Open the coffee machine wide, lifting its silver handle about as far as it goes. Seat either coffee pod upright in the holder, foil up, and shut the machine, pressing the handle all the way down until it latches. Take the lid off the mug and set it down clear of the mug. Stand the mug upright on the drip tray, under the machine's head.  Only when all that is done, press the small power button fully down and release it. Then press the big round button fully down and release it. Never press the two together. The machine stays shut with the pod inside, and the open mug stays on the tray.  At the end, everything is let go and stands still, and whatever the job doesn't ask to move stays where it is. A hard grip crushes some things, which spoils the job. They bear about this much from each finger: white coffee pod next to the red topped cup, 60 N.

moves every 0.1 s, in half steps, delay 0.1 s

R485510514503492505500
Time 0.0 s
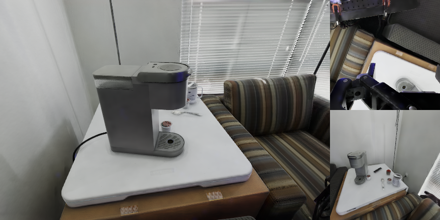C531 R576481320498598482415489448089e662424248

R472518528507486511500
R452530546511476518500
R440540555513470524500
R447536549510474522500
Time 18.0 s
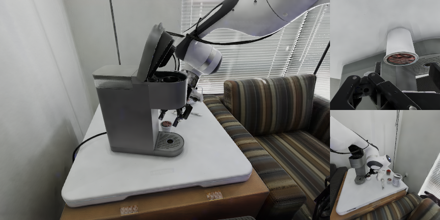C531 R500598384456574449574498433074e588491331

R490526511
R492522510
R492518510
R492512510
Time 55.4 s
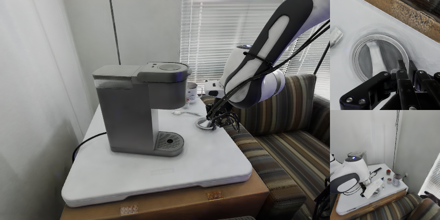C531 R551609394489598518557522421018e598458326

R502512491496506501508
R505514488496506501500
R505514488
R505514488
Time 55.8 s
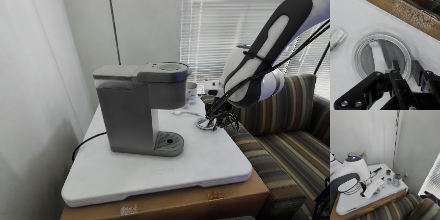C531 R551608394488598518556522420027e599458326

R505514488
R505514488
R505514488
R505514488
R505488488
R505464488
R506442500496504501500
R508422514495506503500
R512420538491508506500
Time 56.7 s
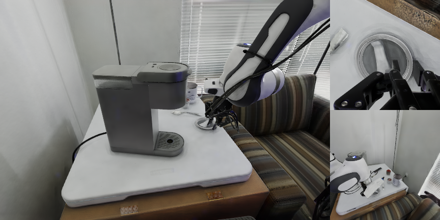C531 R550606395487597519554523419027e601457327

R515426558489512511500
R517440562489510511500
R517452570489510511500
R511458572487508514500
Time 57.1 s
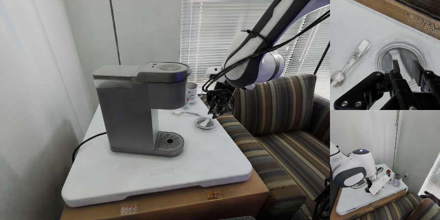C531 R552597406483597517547523415027e608454329

R504462576487508514500
R498474554489506511500
R495478559489506513500
R494480564489506513500
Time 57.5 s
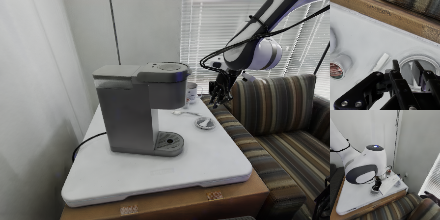C531 R554592417478597514541522412027e614456334

R493476576488506516500
R495480559491504513500
R494478564490504515500
R493476566490506515500
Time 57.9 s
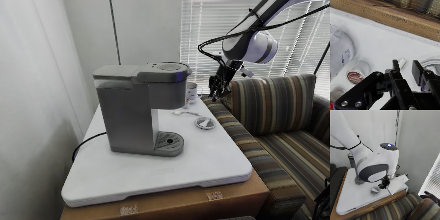C531 R556589427473595512535522409027e618459338

R490472577488508518500
R489478561491504513500
R490478565490504515500
R488478570489506520500
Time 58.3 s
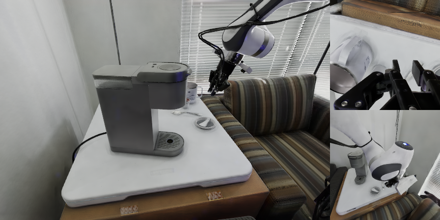C531 R557586438468594511529520406027e621465342

R487474576487508522500
R489480559490504517500
R486482556489508522500
R479486547488510524500
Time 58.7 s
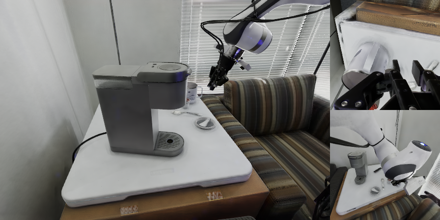C531 R558583448461592509521518404027e624471345

R478486543486512526500
R479488539483514529508
R478490535484516531508
R478490527485516529507
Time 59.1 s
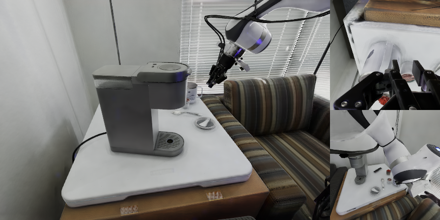C531 R557583454451587507511514402035e627478348

R477492521485516529500
R473490515483518529500
R474490511482516527500
R474488511483516529508
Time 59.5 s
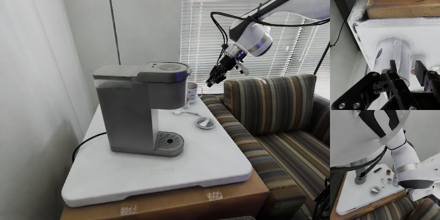C531 R556584458441580508499509400035e630484350

R474488511482518532508
R477488506486514524506
R480488501490506517500
R479486497494502510500
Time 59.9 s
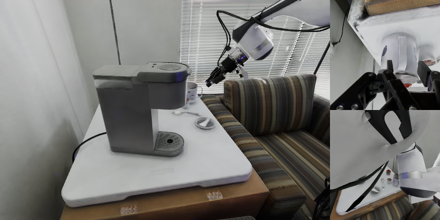C531 R556585460433574509489502401043e632488351

R478482494496498507500
R477482492495498505500
R480482493497496505500
R484486494
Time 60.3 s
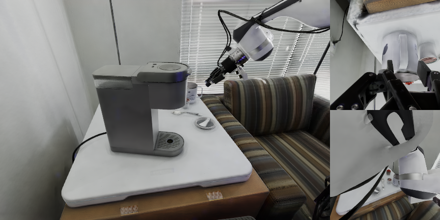C531 R555583460431572508489501401042e632489351

R490492494
R495498495
hold
hold
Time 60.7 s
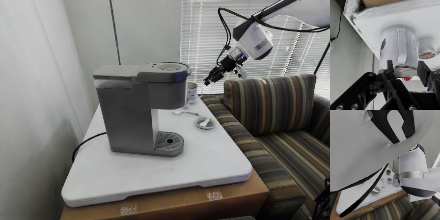C531 R553582459431572507490500401042e632489351

hold
hold
hold
hold
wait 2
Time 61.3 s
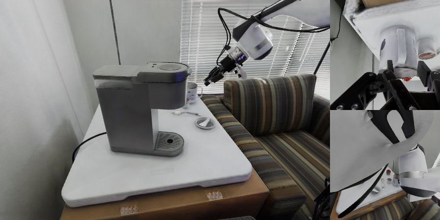C531 R553583460431572507490500401042e632489351

hold
hold
hold
R492518502500498500500
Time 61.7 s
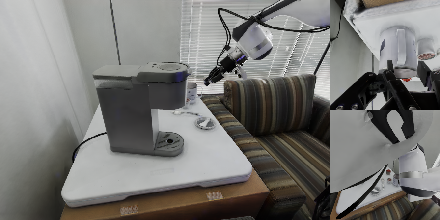C531 R553583459431572507490500400042e631489351

R482538503500494500500
R472550505
R466560511
R467558515
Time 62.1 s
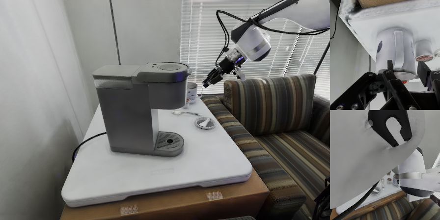C531 R550586458431572504493499400042e629493351

R469554517
R482538517
R494526516
R502516516499502498460
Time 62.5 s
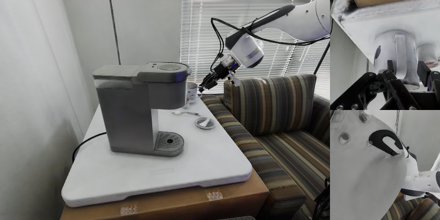C531 R545592459430571504494500400042e626500351

R507510512499502498460
R509510512499502498460
R508512508499502496470
R506514507497502497479
